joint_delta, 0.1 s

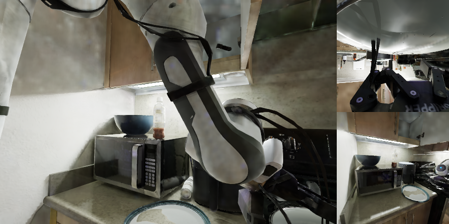R joints -24 8 -16 -134 -118 142 145, 428 -461 178, 20 -88 -42, 97 22 -1, 64. Camera -30 -286 359, 90 43 7, 43 -90 1

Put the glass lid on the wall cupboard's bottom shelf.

R495504497506496513506501
